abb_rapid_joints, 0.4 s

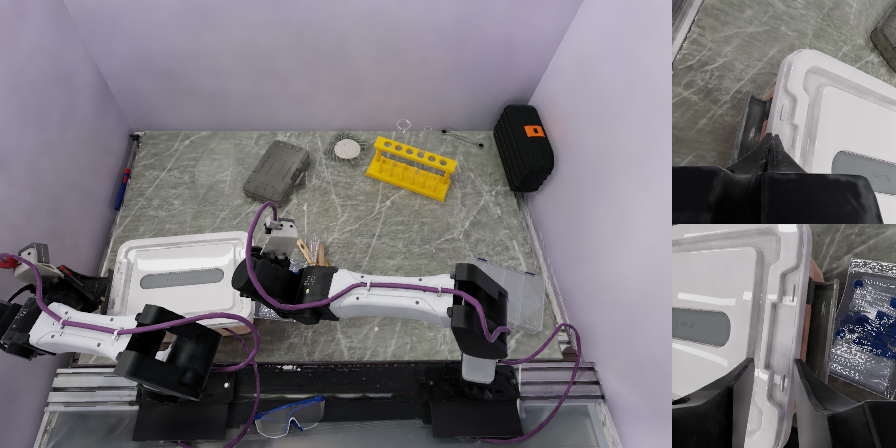R joints 76 105 83 -21 34 62, 185 161 181, 69 45 -56, 19 -87 -46, 30. L joints 76 61 43 -45 59 29, 180 463 174, 89 2 -45, 25 -86 45, 0. Camera -166 9 965, 52 -3 -86, -2 -100 2
T_ROB_R: MoveAbsJ [76.1,105.2,82.9,-21.1,34.2,61.8], vmax, fine, tool0;
T_ROB_R: g_MoveTo 29.8;
T_ROB_L: MoveAbsJ [76.4,60.6,42.8,-45.1,59.3,29.0], vmax, fine, tool0;
T_ROB_L: g_MoveTo 0.0;

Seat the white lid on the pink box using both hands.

T_ROB_R: MoveAbsJ [74.4,108.1,83.0,-17.5,39.1,61.4], vmax, fine, tool0;
T_ROB_R: g_MoveTo 29.1;
